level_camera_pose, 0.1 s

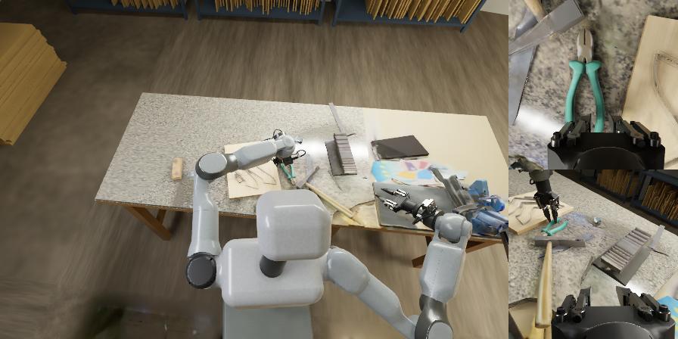R 534 1066 490, -45 57 69, 75 -19 64, 39. L 127 1214 721, 8 98 21, -94 15 -31, 28. Camera 1234, -2 87 50, 100 2 0
R634766373455557569575481564039 L532803430508598521406515469028

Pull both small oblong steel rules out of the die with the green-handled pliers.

R619764376453559566560467573038 L532804430508598521406515468000
